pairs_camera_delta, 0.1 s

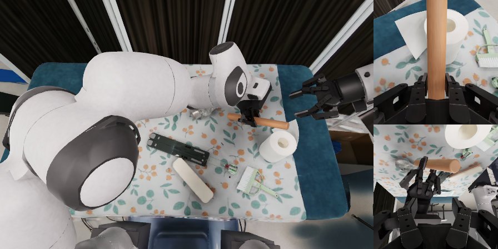R 341 -61 625, -78 28 56, 4 91 -41, 56. L 257 -17 761, 50 58 64, -52 79 -32, 25. Camera 831, 0 -39 -92

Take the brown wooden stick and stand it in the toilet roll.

R: position x=-9 y=-7 z=+16 rotation rx=+0.8 ry=-2.7 rz=+2.5 | L: position x=-39 y=-10 z=-33 rotation rx=-0.5 ry=-7.5 rz=-16.6 grip=-25
